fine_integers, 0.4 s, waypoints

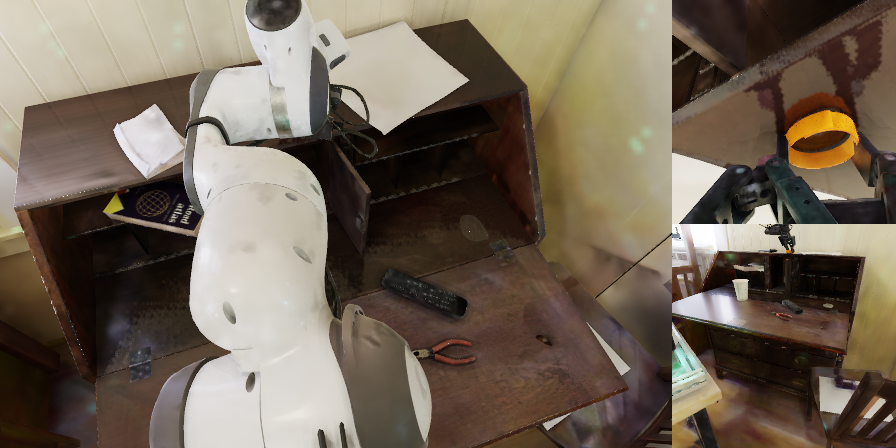R 848 224 258, 49 1 -87, 4 100 4, 50. Camera 197 69 837, 55 9 -83, 15 -99 0
84751,22399,25822,701,26253,371,4960

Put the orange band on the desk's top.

84577,21817,25728,999,26159,-257,905
